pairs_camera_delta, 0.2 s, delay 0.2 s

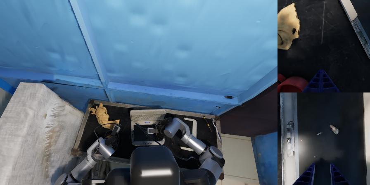R 114 319 1236, -42 37 83, 0 -91 41, 26. L -158 339 1208, 19 2 98, 92 34 -18, 2. Camera 1299, 0 -47 -88

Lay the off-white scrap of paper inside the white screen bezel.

R: position x=-30 y=-8 z=+15 rotation rx=-0.7 ry=-2.7 rz=-13.4 grip=-1 | L: position x=-38 y=+10 z=-10 rotation rx=-1.2 ry=-1.2 rz=-1.1 grip=-2
